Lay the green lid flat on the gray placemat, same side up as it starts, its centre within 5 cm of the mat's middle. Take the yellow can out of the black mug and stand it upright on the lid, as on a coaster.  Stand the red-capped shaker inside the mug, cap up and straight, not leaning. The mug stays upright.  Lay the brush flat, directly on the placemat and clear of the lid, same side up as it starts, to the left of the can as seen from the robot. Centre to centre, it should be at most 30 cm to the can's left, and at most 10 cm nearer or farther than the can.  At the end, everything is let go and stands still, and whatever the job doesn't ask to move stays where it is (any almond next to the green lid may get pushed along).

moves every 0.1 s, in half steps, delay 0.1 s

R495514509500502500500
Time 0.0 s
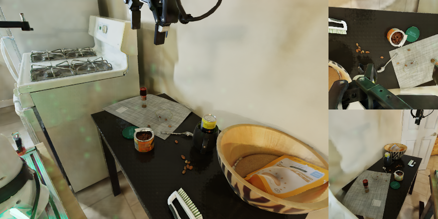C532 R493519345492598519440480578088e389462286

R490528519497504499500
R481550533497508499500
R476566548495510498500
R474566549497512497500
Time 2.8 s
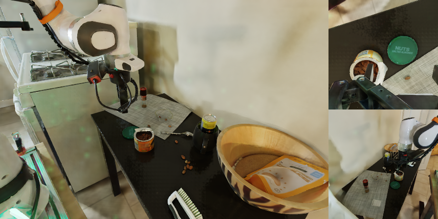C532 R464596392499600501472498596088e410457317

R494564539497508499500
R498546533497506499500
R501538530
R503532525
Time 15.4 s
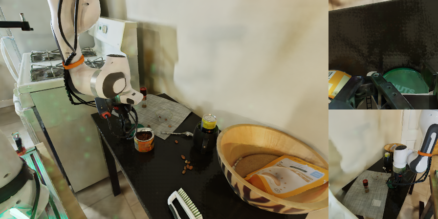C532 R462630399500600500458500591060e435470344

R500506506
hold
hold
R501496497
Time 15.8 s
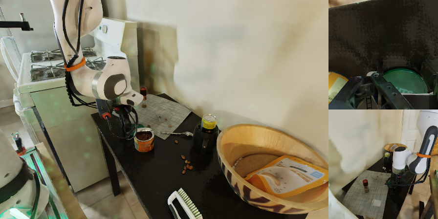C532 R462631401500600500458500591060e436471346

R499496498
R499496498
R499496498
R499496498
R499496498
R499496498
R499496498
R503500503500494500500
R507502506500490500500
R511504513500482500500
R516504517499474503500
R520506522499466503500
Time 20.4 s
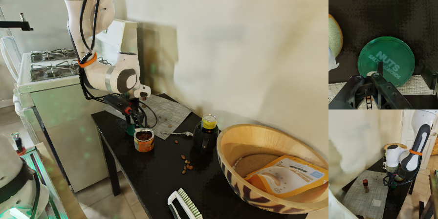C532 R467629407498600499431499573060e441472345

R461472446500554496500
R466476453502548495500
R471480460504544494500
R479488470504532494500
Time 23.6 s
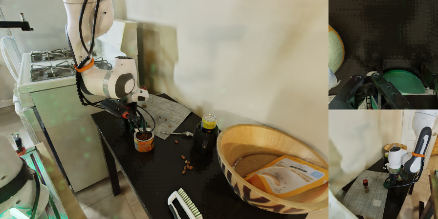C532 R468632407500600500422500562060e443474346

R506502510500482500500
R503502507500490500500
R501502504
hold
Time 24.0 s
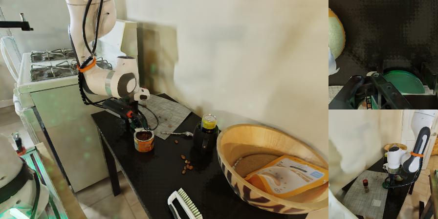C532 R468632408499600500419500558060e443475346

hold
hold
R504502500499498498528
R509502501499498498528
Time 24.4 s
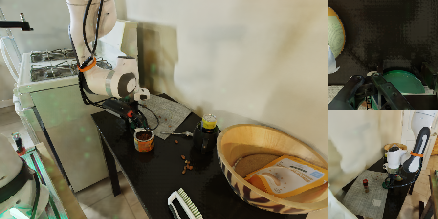C532 R468633408499600500418500557067e444475347

R513502501500500500525
R520498503499500498516
R523494508499500498507
R520492513
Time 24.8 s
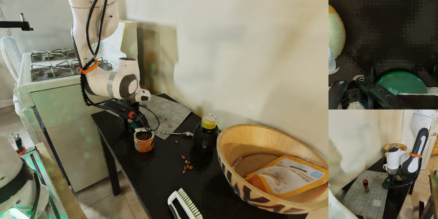C532 R470634408499600499418500558088e445476347

R517492515
R514496514
R511500513
R510502509
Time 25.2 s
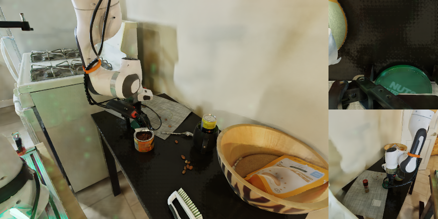C532 R472635410499600499418500558088e446477348

R507504508
R506504504
R503504501
R502504499
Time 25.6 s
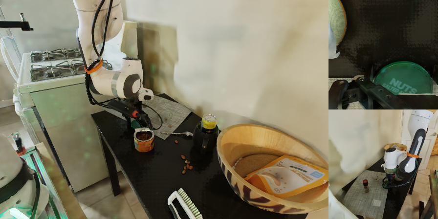C532 R472635411499600500418500557088e446478348

R502504499
R502504499
R502504499
R502504499
R502504499
R502504499
R502504499
R502504499
R502504499
R502504499
R502504499499500498472
R502504499499500498472
R501506497500502500474
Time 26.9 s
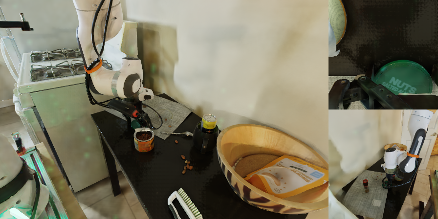C532 R472634411500600500418500557080e446477348

R501504493500502500479
R501504493500502500479
R501504493500502500479
R501504493
R501504493
R498486490
R497468486
R503430492500498500490
R508390499500496500490
R533386517500482500490
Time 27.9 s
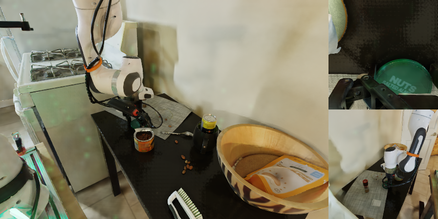C532 R473629412499600499416499555080e445475345

R551396531501466497490
R542428524501472497490
R545452532500466500490
R548466539501460502490
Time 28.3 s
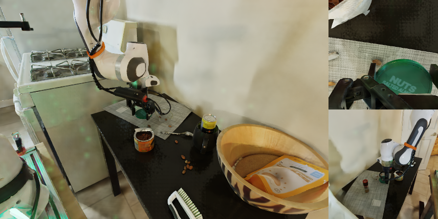C532 R480620416501600499409501542080e444473342

R554468554501454504490
R558472565501450504490
R554474575501448504490
R548474582501446504490
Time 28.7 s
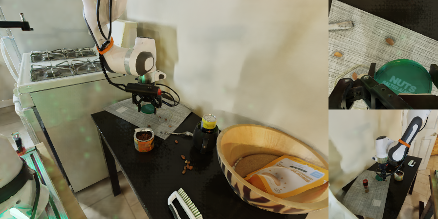C532 R489616423500600499402501519080e447476343

R540474590503446501490
R534474596503446501490
R527472601503446501490
R524472604501444502490
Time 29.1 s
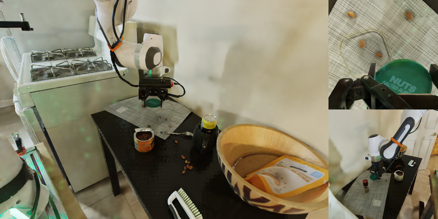C532 R495614436500600499401500488080e453482348

R518502594501450502490
R512532585502456499490
R505536562502470499490
R499552541502482499490
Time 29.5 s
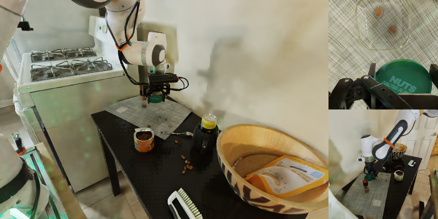C532 R497617445500600499405499470080e457489352

R500550526502490499490
R501546519502494499490
R502538521505496496490
R501528523507496495490
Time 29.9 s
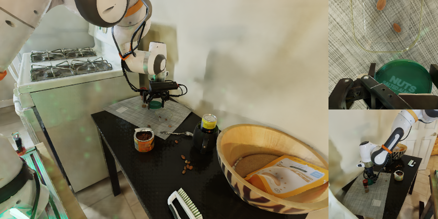C532 R496628445498600497406497467080e460496356

R501518523507498495490
R500510522507498495490
R501498523507498495490
R500496522507498495490
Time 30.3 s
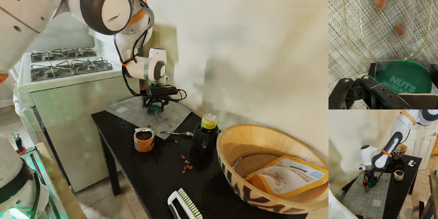C532 R496633445497600497406496466080e461499357

R499494520506498493490
R498498518506500493490
R498498518507500495490
R496498517505500496490
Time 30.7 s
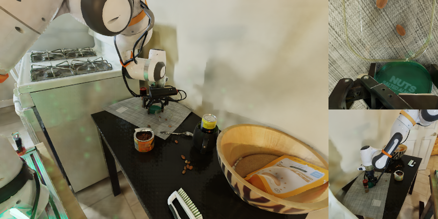C532 R496633445498600497406497466080e461499357

R496498517505500496514
R496498517505500496508
R496498517505500496508
R498494516507500495500
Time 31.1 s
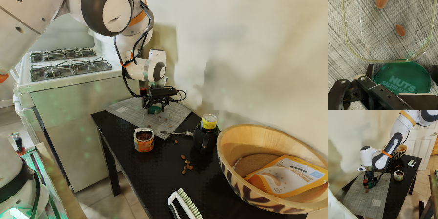C532 R496634445498600497406497465088e461499357

R497492514505500496500
R497490510
R499490503
R500490500
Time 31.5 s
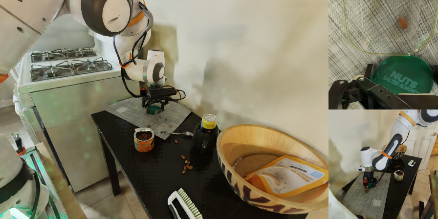C532 R495634448500600499406499465088e460499358

R503490497
R502490495
R500492496
R498494490
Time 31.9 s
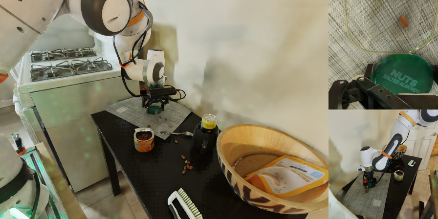C532 R496633448500600500406500465088e460499358

R496496484
R496498484
R495498487
R496500491
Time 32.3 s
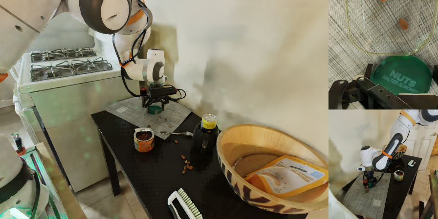C532 R496633447501600499406500465088e460498358

R495500493
R495500493
R495500493
R496500495
R499500496
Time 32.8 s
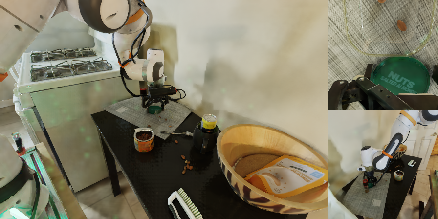C532 R495633446500600499406500465088e460498358

hold
hold
hold
hold
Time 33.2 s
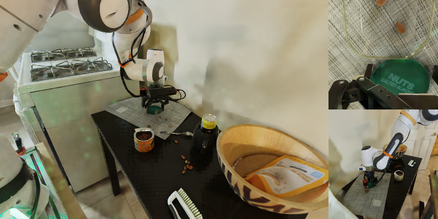C532 R496633446500600499406500466088e460498357

hold
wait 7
R499486496
R495472493
R500442489
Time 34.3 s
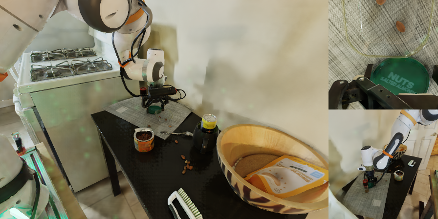C532 R495632446500600500406500466088e460496356

R505416485
R523394465
R535380443
R554388418
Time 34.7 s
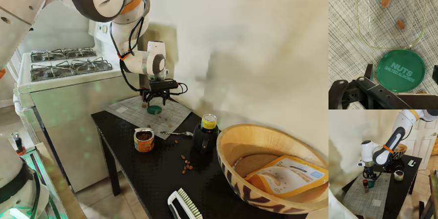C532 R500617444501600502406502467088e458489351

R561398400494498502500
R559424399495498504500
R550442405495496504500
R544456416495496504500
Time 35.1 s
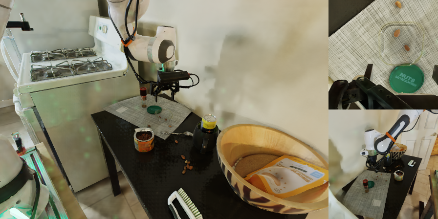C532 R512605430502600501405502468088e456481342

R540462422497496503500
R541462425497496503500
R541462425497496503500
R543460425497496503500
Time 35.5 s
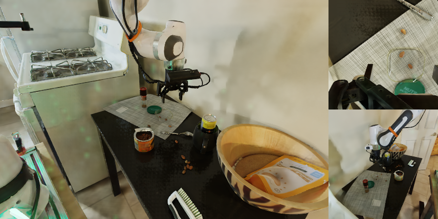C532 R520600420502600501405502468088e455477336

R545458424498496505500
R546458426498496505500
R548458425497496503500
R548460425497496503500
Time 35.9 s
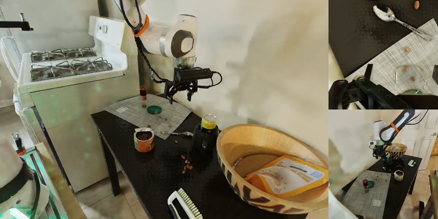C532 R529595409502600501405502467088e454475331

R547460428497496503500
R548460427498496505500
R549460429498496505500
R552458430
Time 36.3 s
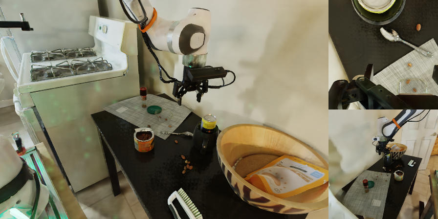C532 R536590397501600500406501467088e453473327

R554460435
R551464443
R545470452
R536474462
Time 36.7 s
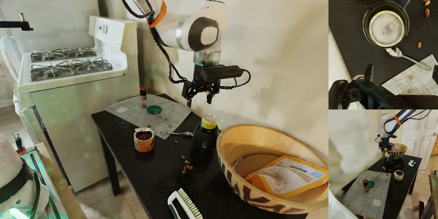C532 R544586388502600500406501467088e453472324

R528478474
R524484480
R521488483
R518492486
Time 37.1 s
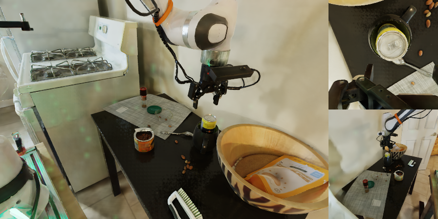C532 R547585384502600499406501467088e454472323

R518494486
R517496489
R518496491
R518496491
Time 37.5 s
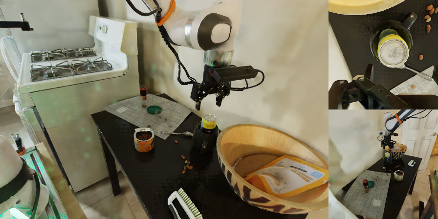C532 R548585381502600499406502467088e454472323

R516496496
R513498499
R510498504502496506500
R509498505502496506500
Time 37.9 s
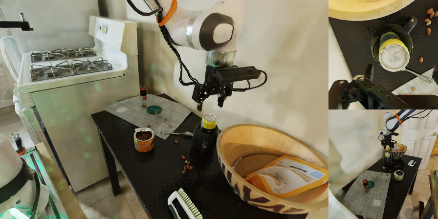C532 R549585380502600499406502467088e454472322

R509498505
R509498505
R509500505
R509502505
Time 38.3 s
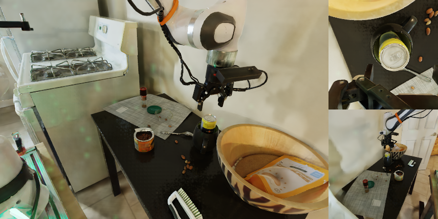C532 R550584380500600500406500466088e455473322

R506502504
R501502504
hold
hold
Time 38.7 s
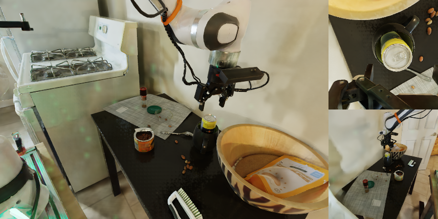C532 R551585381499600500406499465088e456474323

hold
hold
hold
hold
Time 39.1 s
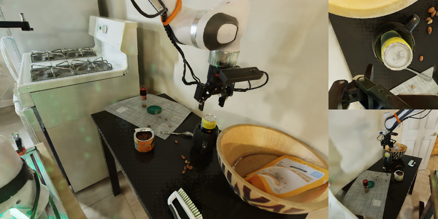C532 R551585380499600500406499465088e457474323

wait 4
R503524497
R506550493
R506574493
R507592497
R509588501
R510574503
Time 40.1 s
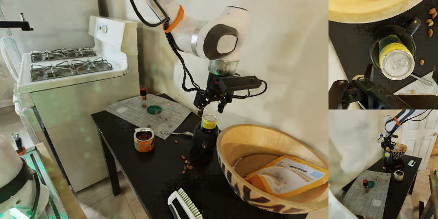C532 R550594379497600500406497466088e459476323

R512548502498500494500
R512528502497500493500
R512516502499500492460
R512512502499500492460
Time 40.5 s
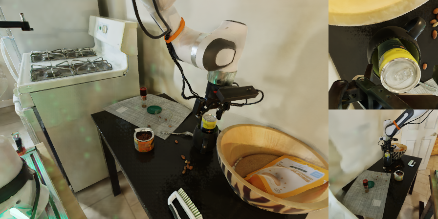C532 R550599380496600500406497466080e462478324

R509512501499500492460
R508512499499500492460
R504514499498500494460
R499514498499500496460
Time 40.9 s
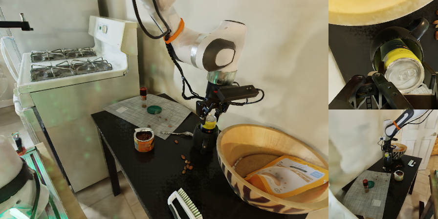C532 R551599380498600500406498465057e461478324

R499514498499502496460
R499512498499502498460
R499490498
R499468496
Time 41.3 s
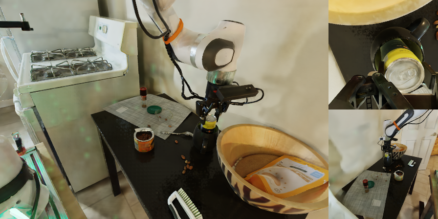C532 R551599380499600499406499466057e461478324

R499424496
R499380496
R497338497
R493360499
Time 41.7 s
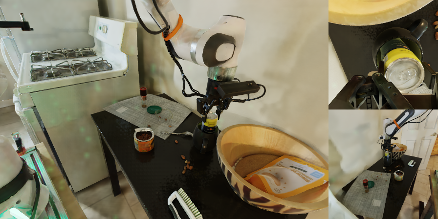C532 R553588379501600498406501467057e457475324

R491352504
R482356514504496505490
R477346522504492505490
R461384543504486505490
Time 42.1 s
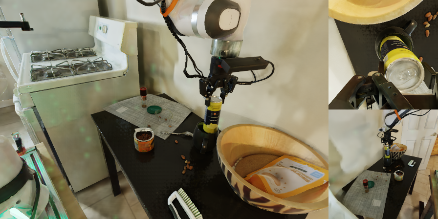C532 R551571380502600498406502467057e451471324

R445428563505482507490
R433470576505478507490
R444488559503482507490
R441496558503482507490
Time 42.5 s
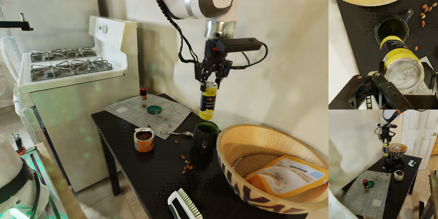C532 R544568390502600498408501460057e448469325

R443496557504482505490
R439498567504480505490
R453494555505484502490
R452494558505482502490
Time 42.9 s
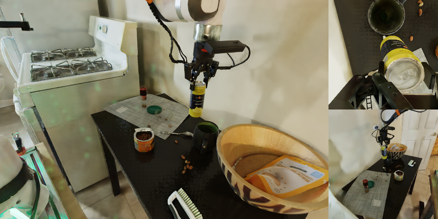C532 R537570397500600497411499454057e447469327

R452496562505482502490
R446500569504480500490
R458496557504484500490
R457498560504482500490
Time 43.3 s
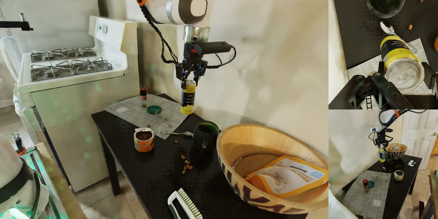C532 R529573406500600498415499448057e446469329

R458500562504482500490
R453504570503480501490
R465500557502484499490
R462502560502484499490
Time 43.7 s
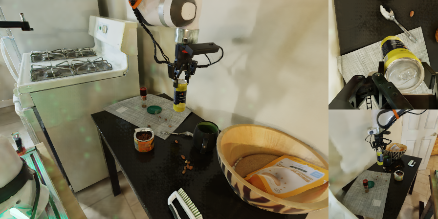C532 R521576415499600498420498441057e446470332

R461502563502484499490
R453504572502482499490
R465498559502486499490
R463500564504486499490
